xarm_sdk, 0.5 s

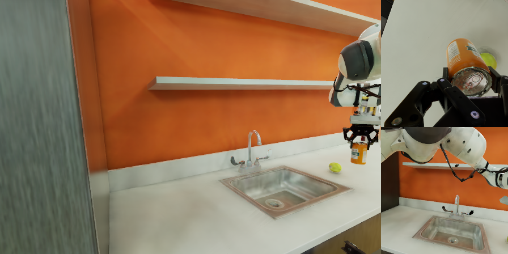R 441 -644 274, 10 -14 -99, 83 56 1, 57. Camera -45 454 522, 91 -39 -13, -40 -92 -4
arm.set_servo_cartesian([441.0, -644.3, 274.3, 179.5, 9.8, 124.1])
arm.set_gripper_position(556)

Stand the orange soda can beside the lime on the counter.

arm.set_servo_cartesian([448.5, -688.3, 219.8, 180.0, 10.7, 122.7])
arm.set_gripper_position(167)
